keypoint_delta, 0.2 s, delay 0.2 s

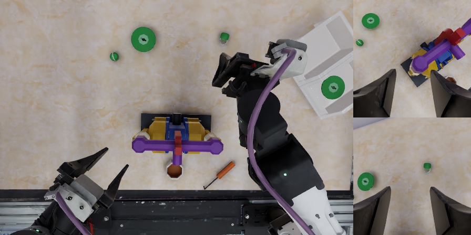R 141 545 59, 3 50 86, 96 23 -16, 58. L -112 494 -142, 58 45 68, 79 -10 -61, 51. Camera 783, 3 99 -11, 100 -3 0

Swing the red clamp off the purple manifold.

R482532560552511504547496476 L527495520518508444553500466
